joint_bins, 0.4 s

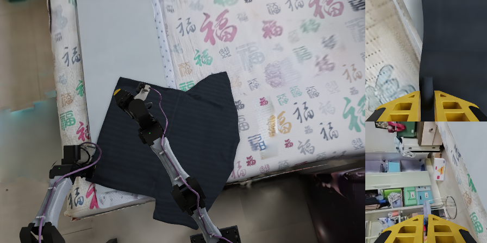R joints 19 143 130 -2 -13 83, 657 -9 248, 82 52 -24, -18 -18 -97, 0. L joints -9 122 85 -46 2 14, 417 210 33, 12 -5 -99, -40 -92 0, 8. Camera 285 -187 1200, 21 -5 -98, -20 -98 1

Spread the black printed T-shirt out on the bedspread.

127 121 117 116 120 109 41 121 121 124 126 126 108 0
